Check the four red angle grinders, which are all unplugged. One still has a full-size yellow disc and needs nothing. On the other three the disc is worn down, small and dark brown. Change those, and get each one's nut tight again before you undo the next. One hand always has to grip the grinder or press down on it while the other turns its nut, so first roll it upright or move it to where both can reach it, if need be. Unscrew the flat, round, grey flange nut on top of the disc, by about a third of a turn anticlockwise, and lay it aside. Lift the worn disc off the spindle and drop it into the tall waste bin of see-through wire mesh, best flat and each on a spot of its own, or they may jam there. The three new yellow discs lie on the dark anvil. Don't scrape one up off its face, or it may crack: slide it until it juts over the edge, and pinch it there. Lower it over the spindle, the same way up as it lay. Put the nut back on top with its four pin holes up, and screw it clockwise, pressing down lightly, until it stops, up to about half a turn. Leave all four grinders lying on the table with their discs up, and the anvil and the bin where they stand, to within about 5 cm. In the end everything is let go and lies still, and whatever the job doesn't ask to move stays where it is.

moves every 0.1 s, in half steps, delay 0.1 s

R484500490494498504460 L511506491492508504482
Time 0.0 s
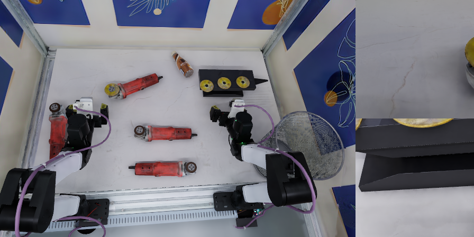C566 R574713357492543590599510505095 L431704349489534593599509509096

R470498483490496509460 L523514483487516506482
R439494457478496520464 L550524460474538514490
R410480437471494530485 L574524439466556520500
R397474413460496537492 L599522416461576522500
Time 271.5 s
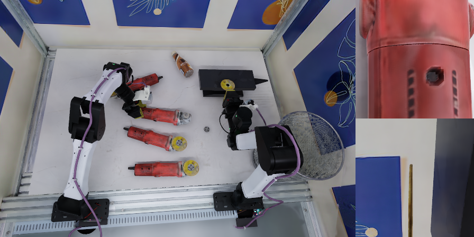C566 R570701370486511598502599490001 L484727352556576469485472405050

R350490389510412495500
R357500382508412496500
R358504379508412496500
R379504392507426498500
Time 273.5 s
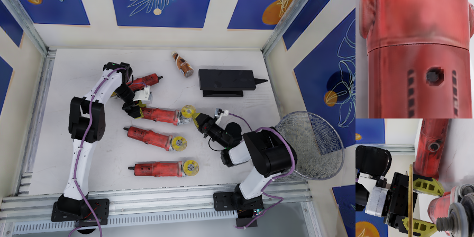C566 R536708343426513566511599494001 L484727352556576469485472405050

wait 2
R500502500
R499504497498498499500
R495508496496498499500
R493514495494496498500
R493518495492496497500
R495524496491496497500
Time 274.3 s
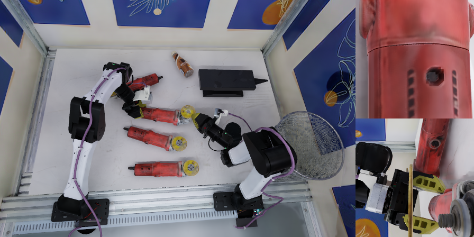C566 R535708343425513565512599494001 L484727352556576469485472405050

R497530497489498496500
R496534499486498497500
R498534499486500497500
R500532500488500498500
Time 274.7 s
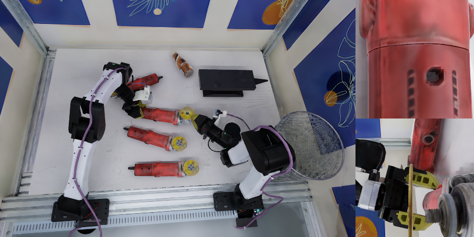C566 R535711342425516564513599491001 L484727352556576469485472405050

R500524500491500497500
R499520502492500497500
R499512502494500498500
R501512503494500498500
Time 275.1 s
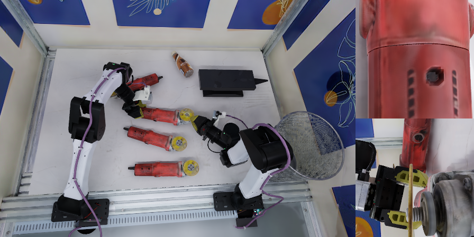C566 R535713342425517564513599489001 L484727352556576469485472405050

R501512503494500498500
R499512502494500498500
R499512502494500498500
R499512502494500500500
R499510502494500500500
R499510502494500500500
R501510503
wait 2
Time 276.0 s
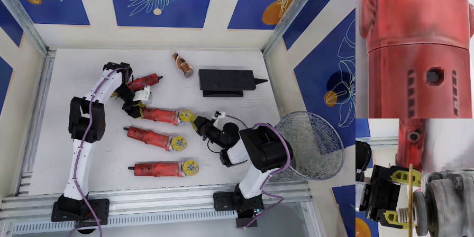C566 R535714342424519563514598487001 L484727352556576469485472405050

hold
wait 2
R502502501498502499521
R502502501497502501521
R505498498499504502514
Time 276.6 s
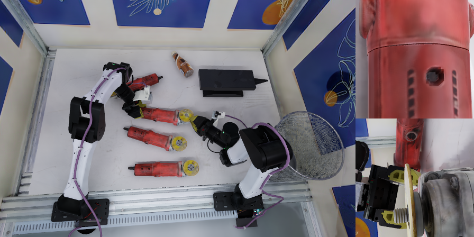C566 R535716341425521562515598484021 L484727352556576469485472405050

R510486497
R518482489504506501500
R528482480504508499500
R532474475506508500500
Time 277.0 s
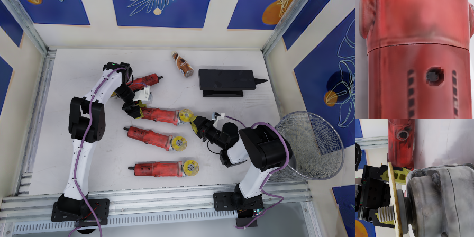C566 R536718340425524562515597481021 L484727352556576469485472405050

R531458479512508502500
R524448491525506494500
R520446498533502484500
R523468512548496453500
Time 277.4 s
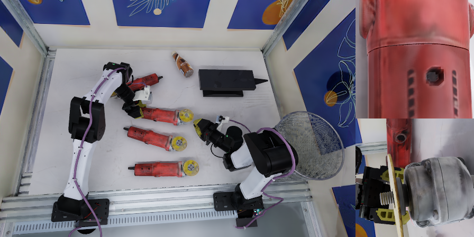C566 R539714338427523565516597484021 L484727352556576469485472405050

R528488522557492427500
R531512532565482400500
R531520538570474384500
R534520535569462376527
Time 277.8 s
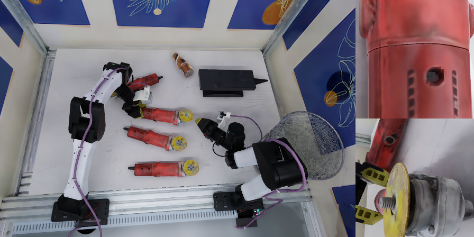C566 R542715341432533565551586510021 L484727352556576469485472405050

R535524527566454371527
R536518517560444369514
R537516511556434369500
R536510500549424371500
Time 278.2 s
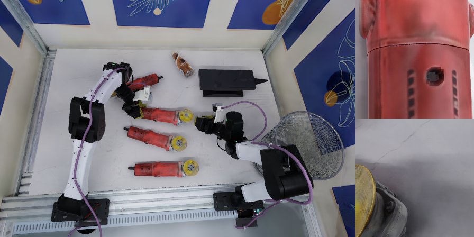C566 R545719345440551562580545540047 L484727352556576469485472405050

R534506493544416373500
R536502483536406377500
R532498475529398381500
R533494467519390386500
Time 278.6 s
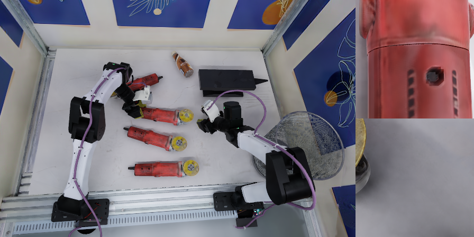C566 R550721346456575550561484578047 L484727352556576469485472405050

R535496459511386389500
R538502452498380396500
R543512443487378398500
R543522443476388411500
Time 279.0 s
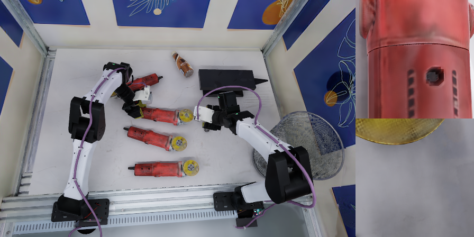C566 R553719345471588537508464593047 L484727352556576469485472405050

R541524444471400424500
R535526453473428444500
R528522461477450462500
R521512469485470476500
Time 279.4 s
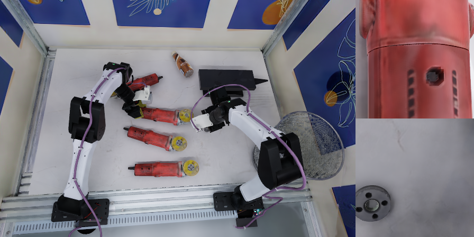C566 R557723340491598516456482588047 L484727352556576469485472405050

R514500479493482485500
R508494488497488490500
R505492491498492493500
R505492491498494493500
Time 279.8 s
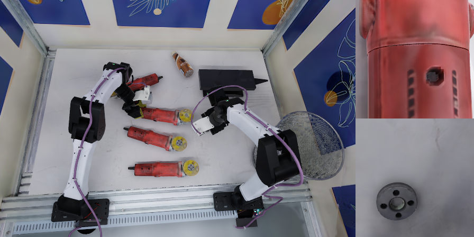C566 R558724338494599512450486586047 L484727352556576469485472405050

R505492493498494493500
R505492493499496496500
R501494496
R501496496
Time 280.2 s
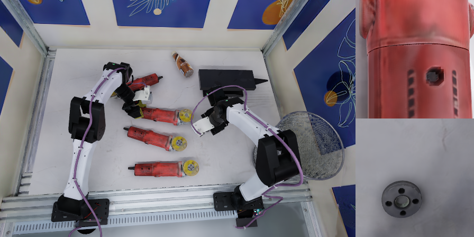C566 R558724337496599511448488585047 L484727352556576469485472405050

R501494498
R500496500
R499494502
R499496502
R499496502
R499496502
R499496502
R499496502
R499496502
hold
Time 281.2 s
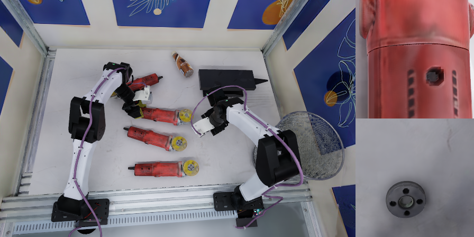C566 R558724337496599511448489585047 L484727352556576469485472405050

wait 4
R500506500498498499500
R500512500496498499500
R500526500491498497500
R498542499487500495500
R498556499483500494500
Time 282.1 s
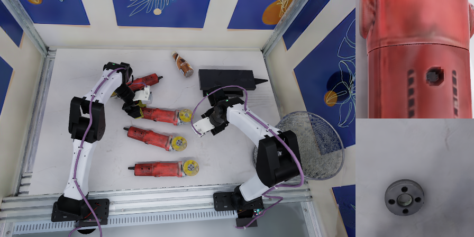C566 R558724337496599511448489584047 L484727352556576469485472405050

R499564497479498493500
R499556497483498494500
R497546501487498495500
R497536501491500497500
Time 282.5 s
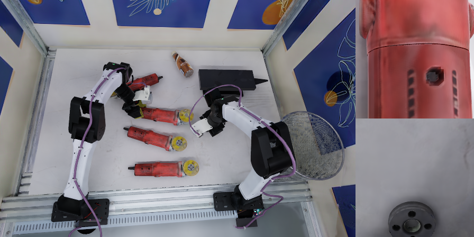C566 R559731337499600503447497585047 L484727352556576469485472405050

R497532501492498497500
R497526501492498497500
R497524501494498498500
R497524501494498498500
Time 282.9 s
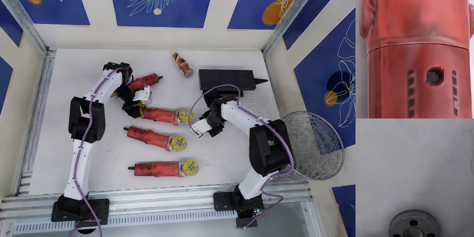C566 R558732337499600502447498585047 L484727352556576469485472405050

R498524499494500498500
R498524499494498498500
R498520499
R497510501
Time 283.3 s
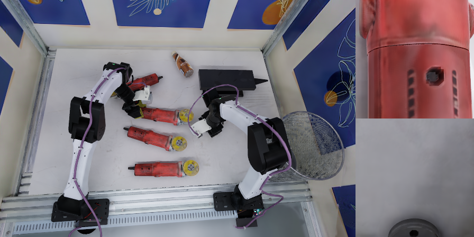C566 R558734336500600500447500585047 L484727352556576469485472405050

R499504504
R499504502
R500504500
R501504498
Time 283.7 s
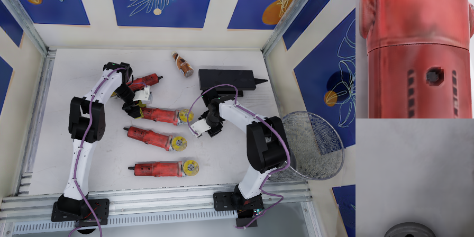C566 R558734337500600500447500585047 L484727352556576469485472405050

R501504498
R501504498
R501504498
R501504498
R501504498
R501504498
R499500497498500499491
R499498497498500499491
R499498497500502500460
R498498499500502500461
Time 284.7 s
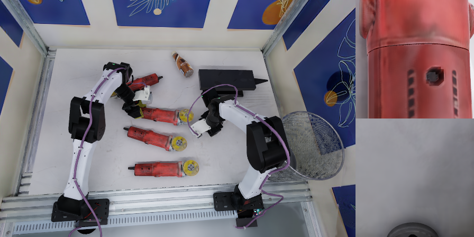C566 R558734337501600500447500585025 L484727352556576469485472405050

R496496499500502500476
R498496499500502500476
R499496497500500500476
R496486499504500501490
R496476501506500502490
R485450512509498503490
R472424524513496506490
R446390545514490507490
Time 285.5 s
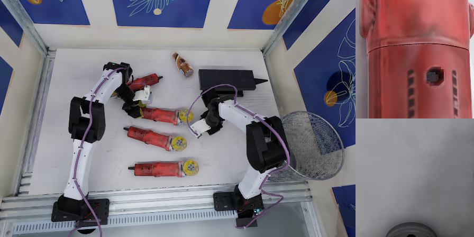C566 R557733338500600501445499584026 L484727352556576469485472405050

R429366558513488506490
R422362547505484504490
R426382525496484499490
R449424489486484493490
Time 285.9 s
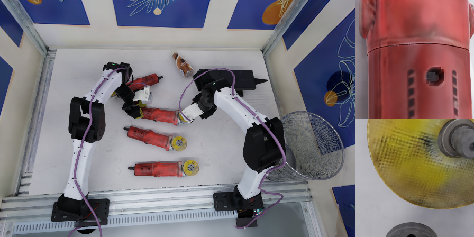C566 R544714352495599514440486579026 L484727352556576469485472405050

R465450467482486492490
R483476456480490491490
R492490457482494492490
R496494463487496494490
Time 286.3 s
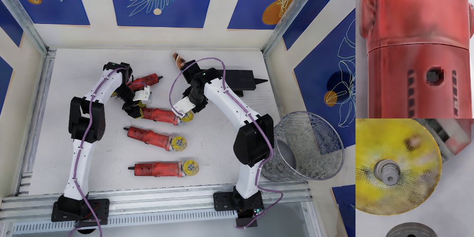C566 R535709352496599509433490574026 L484727352556576469485472405050

R496494469489496494490
R496488475492496497490
R497490478492498497490
R500486481
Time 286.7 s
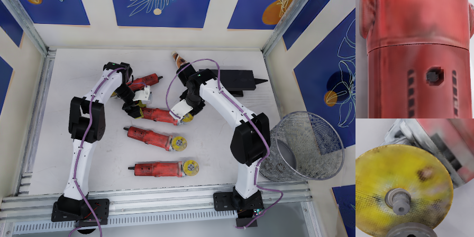C566 R533711349498600505431495572026 L484727352556576469485472405050

R500482483
R501480484
R503480484
R505480485
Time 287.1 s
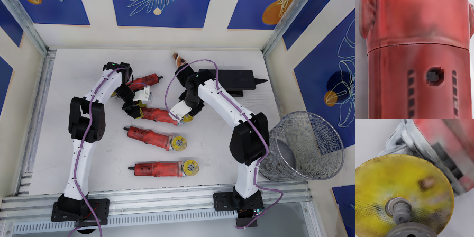C566 R533711349498600504430496572026 L484727352556576469485472405050

R505480487
R505480485
R504480489
R503484491
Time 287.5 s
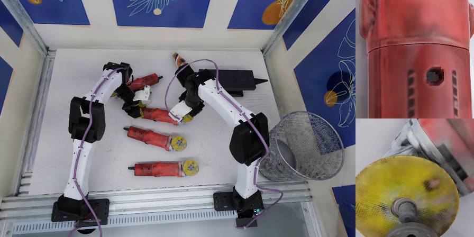C566 R533711348499600503430498572026 L484727352556576469485472405050

R500486494
R499488497
R498488499
R497488501
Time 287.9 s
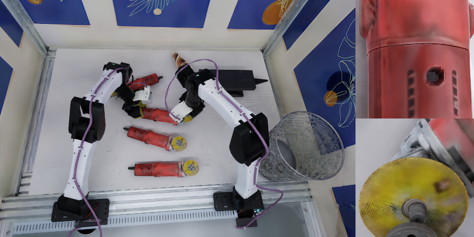C566 R534711347500600501430499572026 L484727352556576469485472405050

R497488501
R497488501
R497488501
R497490501
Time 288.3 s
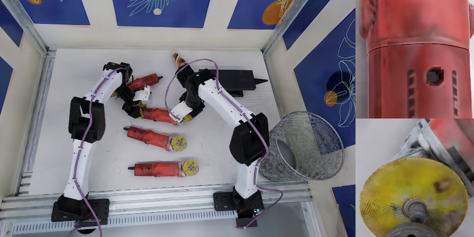C566 R534710347500600502431498572026 L484727352556576469485472405050

R497492501
hold
hold
hold
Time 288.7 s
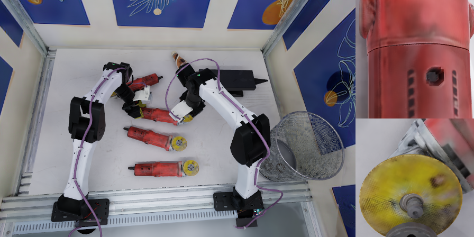C566 R533709347499600503431497572026 L484727352556576469485472405050

hold
hold
hold
R500500500
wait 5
R494506498
R489512496498498499490
R491518497496496499490
R492524499495498496490
R497528501495500496490
R499532502493500495490
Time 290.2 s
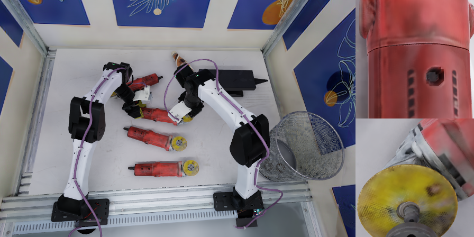C566 R532708346498600503430496571026 L484727352556576469485472405050

R503540499491500495490
R503544499490500492490
R503544499490500492490
R503544499490500492490
R503542499490500492490
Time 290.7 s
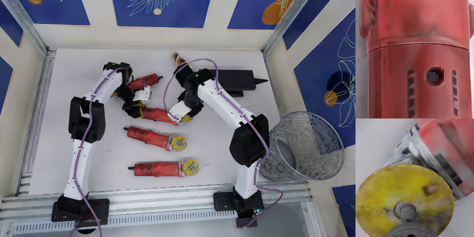C566 R531709346498600503430497571026 L484727352556576469485472405050

R503540499491500495490
R503534497491500495490
R503522497495500496490
R503510499
